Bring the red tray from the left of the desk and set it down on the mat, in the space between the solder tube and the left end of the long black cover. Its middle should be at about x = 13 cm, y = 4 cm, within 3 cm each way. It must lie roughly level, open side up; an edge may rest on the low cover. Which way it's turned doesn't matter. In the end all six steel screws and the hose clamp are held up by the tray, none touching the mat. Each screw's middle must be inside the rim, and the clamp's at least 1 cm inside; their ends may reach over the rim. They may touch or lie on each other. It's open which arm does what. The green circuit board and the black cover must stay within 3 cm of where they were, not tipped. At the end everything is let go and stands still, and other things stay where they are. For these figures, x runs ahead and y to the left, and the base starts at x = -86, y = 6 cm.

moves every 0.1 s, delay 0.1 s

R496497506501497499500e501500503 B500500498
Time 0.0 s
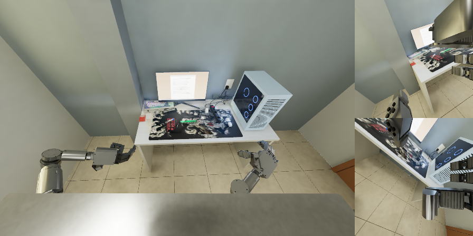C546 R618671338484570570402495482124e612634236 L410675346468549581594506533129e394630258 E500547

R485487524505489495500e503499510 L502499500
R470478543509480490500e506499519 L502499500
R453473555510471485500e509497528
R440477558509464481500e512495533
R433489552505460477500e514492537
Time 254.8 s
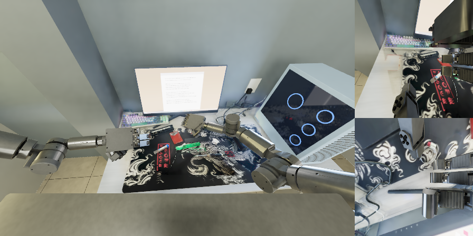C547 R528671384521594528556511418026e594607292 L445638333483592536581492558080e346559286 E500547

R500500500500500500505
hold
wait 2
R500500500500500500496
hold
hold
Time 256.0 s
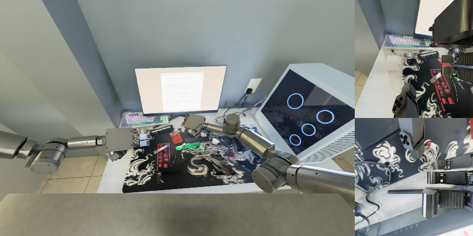C547 R528671384521594527556511418023e594607291 L445638333483592536581492558080e346559286 E500547

R500494498
R499489497
R495493495
R491497494
R488498493
R491498496
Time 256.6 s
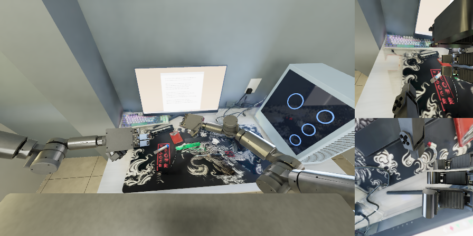C547 R524668381521594527556511418023e597610290 L445638333483592536581492558080e346559286 E500547

R491499496
R489499494
R488498494
R488498494
R490499495
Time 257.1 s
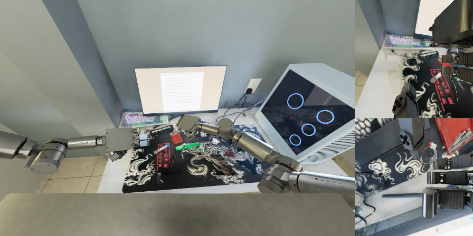C547 R517667378520594527556511418023e596610289 L445638333483592536581492558080e346559286 E500547

R490499495
R489499495
R488498494
R488498494
R491498496
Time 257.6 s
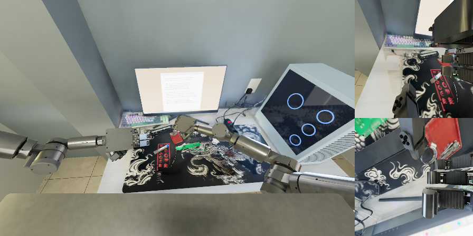C547 R512667374520594526556510418023e596610290 L445638333483592536581492558080e346559286 E500547

R491498497
R491498497e495502498
R492498496e492507493
R493499496
R492499497
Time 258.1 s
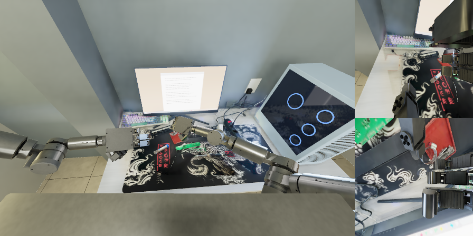C547 R509666373521594527556511418022e595611289 L445638333483592536581492558080e346559286 E500547

R493499497
R494499497
R495500497
R497500498
R497500499
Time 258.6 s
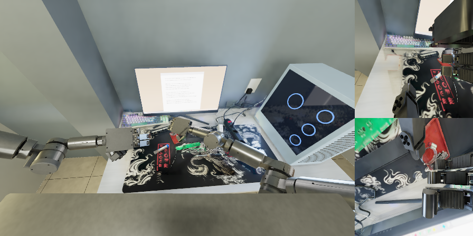C547 R505666371521594527556511418022e591613286 L445638333483592536581492558080e346559286 E500547

R496499498
R496499498
R497501498
R497499498
R497499498
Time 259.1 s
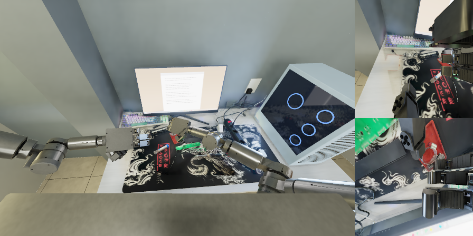C547 R504666370521594527556511418022e589614285 L445638333483592536581492558080e346559286 E500547

R497500499
R497500499
R498499499
R498499499
R498500499
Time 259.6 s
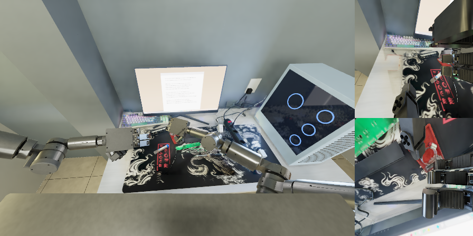C547 R502665370521594528556511418022e587615284 L445638333483592536581492558080e346559286 E500547

R497500499
R498500499
R498499499
R498500498
R498500499
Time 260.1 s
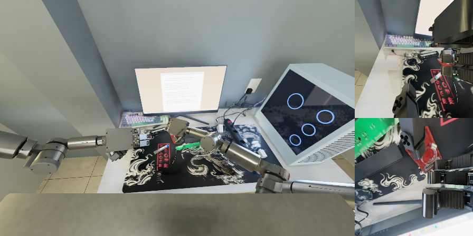C547 R501665369521594528556511418022e586615283 L445638333483592536581492558080e346559286 E500547

R498500499
hold
hold
hold
hold
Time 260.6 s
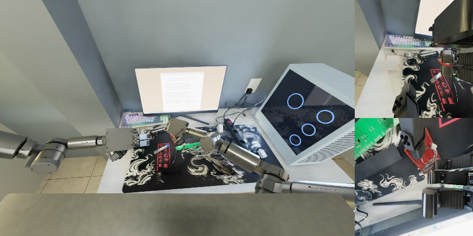C547 R500665369521594528556511418022e586615283 L445638333483592536581492558080e346559286 E500547

R503505499
R506510498
R503506498
R503506500
R501506500
R501506500e502499502
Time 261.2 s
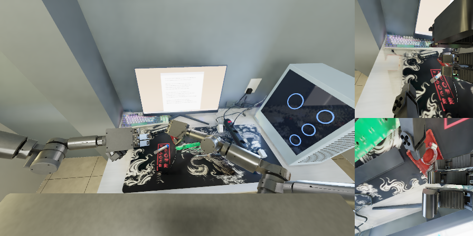C547 R501668367521594527557511418022e588615283 L445638333483592536581492558080e346559286 E500547

R501506500
R499504499
hold
R500500500500501500514
R501500500500501500514
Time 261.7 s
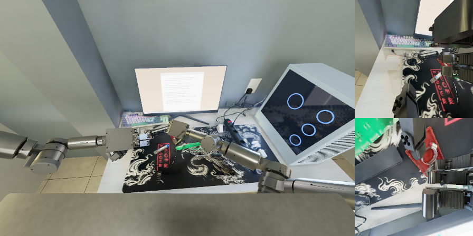C547 R501669369520594528556513418024e588614285 L445638333483592536581492558080e346559286 E500547

Re503499502
Re505497505
hold
hold
hold
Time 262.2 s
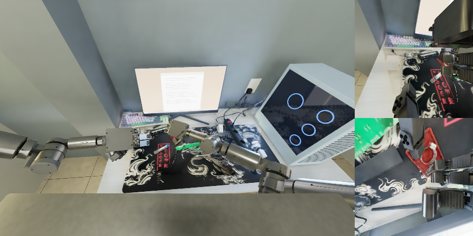C547 R501669368520594527556512418030e588614285 L445638333483592536581492558080e346559286 E500547

hold
R499499500500500500511
R499499499500500500511
R500498499500500501512
R500497499499500501508
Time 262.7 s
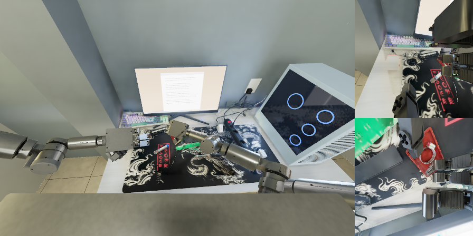C547 R501669368520594528556513418037e588614285 L445638333483592536581492558080e346559286 E500547

R500494500500500500507e493505491
R499492500500500500505e491507489
R501485497
R503476497
R509477494499503498506
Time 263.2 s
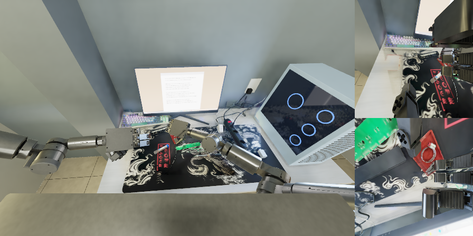C547 R503664367521594527556511418045e585618279 L445638333483592536581492558080e346559286 E500547

R514481489498506497506
R515490489498507497513
R513497491498506498511
R512499491498506498506
R512498492498506497500
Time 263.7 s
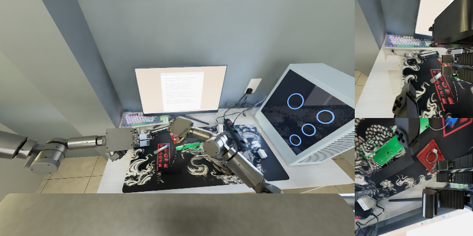C547 R508659362526594522550506414059e579623268 L445638333483592536581492558080e346559286 E500547

R512499492498506497500
R512499492498506498511
R513499491497506498511e496504487
R513498491497506498505e497503489
R514498492498506497500
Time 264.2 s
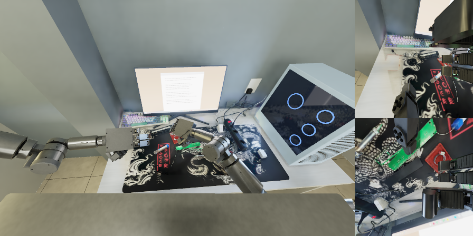C547 R513657357531594516543501409069e574624260 L445638333483592536581492558080e346559286 E500547

R513499492498507497500
R512499492498506498511
R512499492498506498511e502503493
R511499493498506498506e504504495
R511498496499505498500
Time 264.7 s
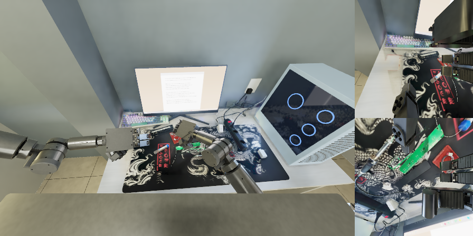C547 R517656353536593509534496406078e571625255 L445638333483592536581492558080e346559286 E500547

R510499496499504499500
R509499496499504499500
R508499496499504499500
R508499496499504499500e504502499
R507498497499504499509e506502500
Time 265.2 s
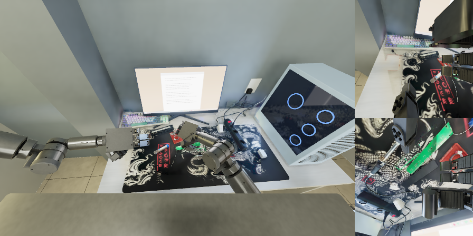C547 R520656350538592506530494405079e571626252 L445638333483592536581492558080e346559286 E500547

R508499498500503498509
R507499498499503499500
R506499498499503499500
R506499499499503499500
R506499499500503500500
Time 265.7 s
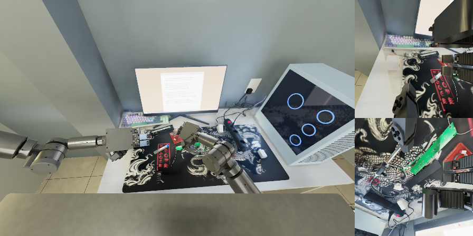C547 R523656348541591503527491404086e572626251 L445638333483592536581492558080e346559286 E500547

R506499499500503500500
R505500499499503500500
R505499499499503500500
R505499499500503499500
R505499499
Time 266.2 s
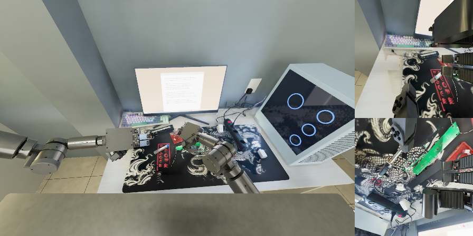C547 R524656347542591502525491404086e571626250 L445638333483592536581492558080e346559286 E500547

R505499499
R505499499499503500500
R505499499499503500500
R505499499
R505500499500503500500
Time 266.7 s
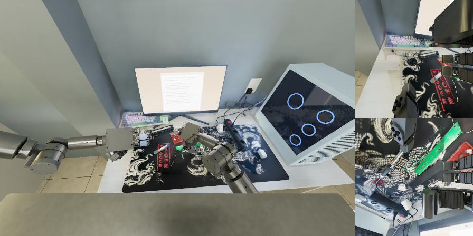C547 R525656346542591501524490403086e570626249 L445638333483592536581492558080e346559286 E500547

R505500500499503499500
R505499500
R504500500
R503499501
R503499501
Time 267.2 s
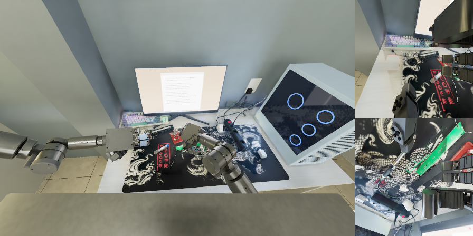C547 R526656346543590500522489403086e570626249 L445638333483592536581492558080e346559286 E500547

R504500501
R502500500
hold
hold
hold
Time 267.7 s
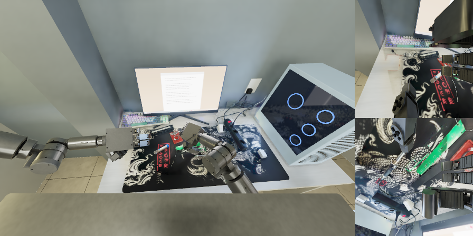C547 R526656346543590499521489403086e570626249 L445638333483592536581492558080e346559286 E500547

hold
R502505501
R504511503500501500500
R504511503
R502511501
R501513500
R500509500
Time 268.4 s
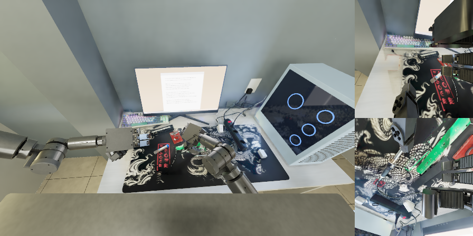C547 R527660348543590499520490402087e571626248 L445638333483592536581492558080e346559286 E500547

R500504497
R500502494
R502501492
R504500492
R505500493
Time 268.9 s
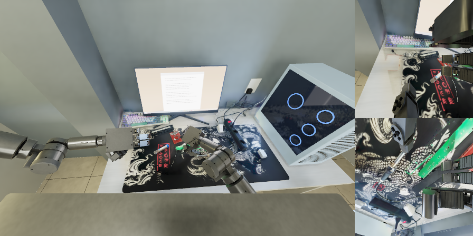C547 R528662345542591499520489403087e572627245 L445638333483592536581492558080e346559286 E500547

R506500493
R506501493
R506501493
R506500493
R506500493
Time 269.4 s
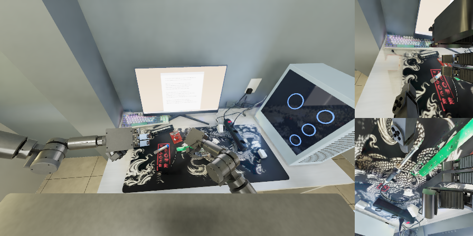C547 R531662341542591499520489403087e574629242 L445638333483592536581492558080e346559286 E500547

R504498498
R501495503
R501483503
R503473502
R508480500
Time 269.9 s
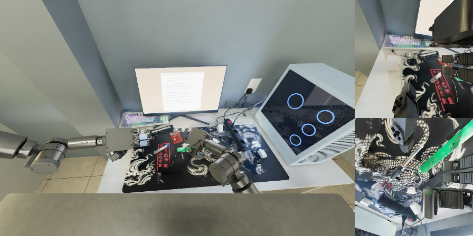C547 R534657341543590498520489403087e575629242 L445638333483592536581492558080e346559286 E500547

R511490498
R512494498
R512494498
R513494497
R513494498
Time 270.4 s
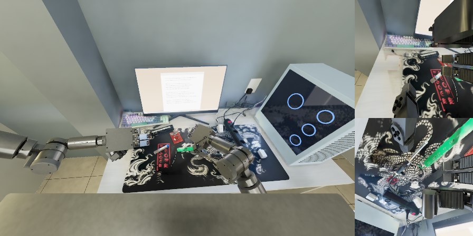C547 R538652340542591498520489403087e576629244 L445638333483592536581492558080e346559286 E500547

R512494498
R512495498
R513496497
R513496497
R513496498
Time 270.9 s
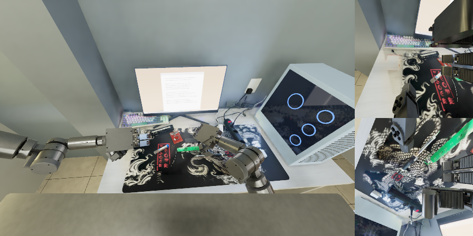C547 R545649339542591498520489403087e580630244 L445638333483592536581492558080e346559286 E500547

R513496498
R513496497
R513496497
R511496498
R511496498
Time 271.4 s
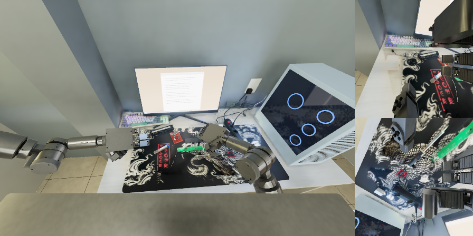C547 R552647338542591498520489403087e584631244 L445638333483592536581492558080e346559286 E500547

R513496497
R514496497
R513496498
R513496498
R513496498
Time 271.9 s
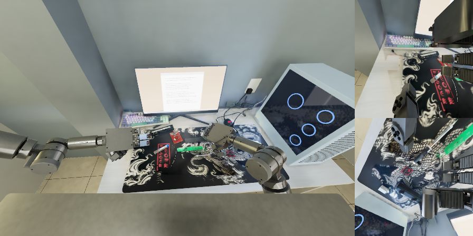C547 R559645336542591498520489403087e588632245 L445638333483592536581492558080e346559286 E500547

R513496497
R512497498e514501500
R512497498e515501501
R513496498
R513495498
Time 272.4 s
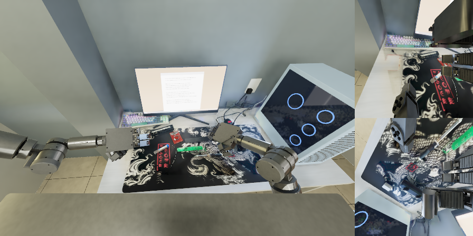C547 R566643335543590499520489403087e594632245 L445638333483592536581492558080e346559286 E500547

R512496498
R511497498
R510497498
R509497498
R508497498
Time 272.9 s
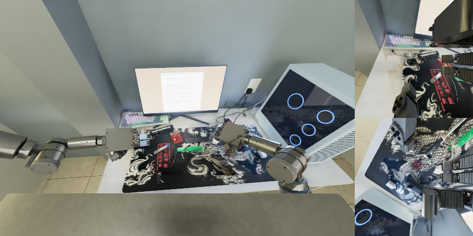C547 R571642334542591498520489403087e598633246 L445638333483592536581492558080e346559286 E500547

R507498498
R506498499e512500499
R504499500e510500499
R504499500
R504499499
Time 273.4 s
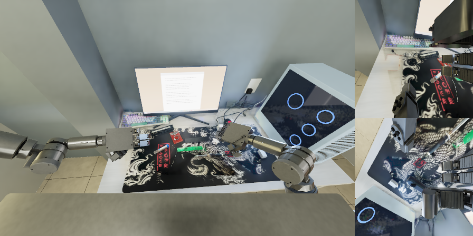C547 R575641334543590498520489403087e603632246 L445638333483592536581492558080e346559286 E500547

R505498499
R504498499
R504499499
R503499499
R503499499
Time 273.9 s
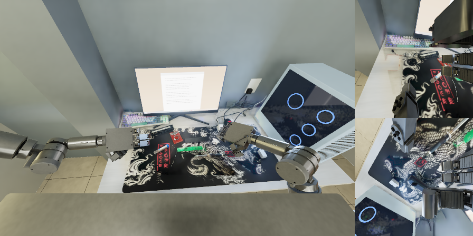C547 R577640333542591498520489403087e604632246 L445638333483592536581492558080e346559286 E500547

R503499500
R503499500
R502499499
R502499499e508500498
R502499500e508499499
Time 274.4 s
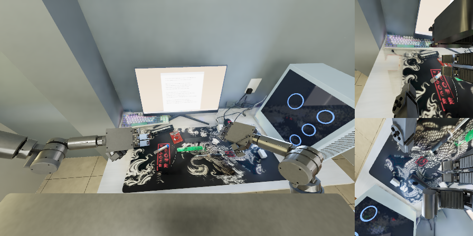C547 R578640333543590498519489403087e605632246 L445638333483592536581492558080e346559286 E500547

R503500500
R502499499
R502499499
R502499500
R503499500
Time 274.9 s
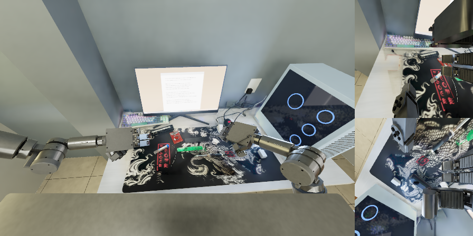C547 R579639333543590498520489403087e608632247 L445638333483592536581492558080e346559286 E500547

R503499500
R501500499
hold
hold
hold
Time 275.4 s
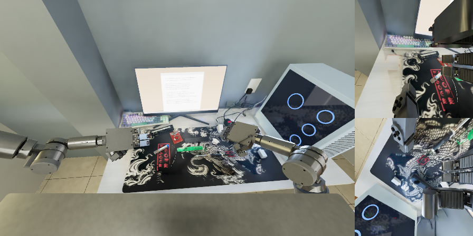C547 R580639333543590499520489403087e608632247 L445638333483592536581492558080e346559286 E500547

hold
hold
hold
hold
hold
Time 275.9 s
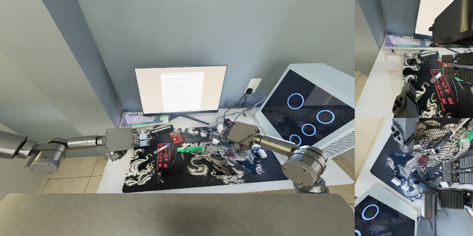C547 R580639333543590499520489403087e608632247 L445638333483592536581492558080e346559286 E500547

hold
hold
hold
hold
hold
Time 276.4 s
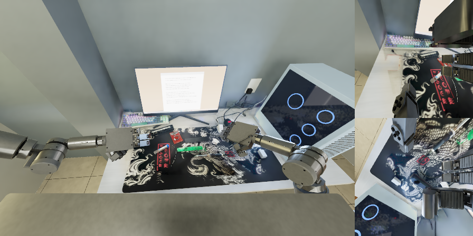C547 R580639333543590499520489403087e608632247 L445638333483592536581492558080e346559286 E500547

done
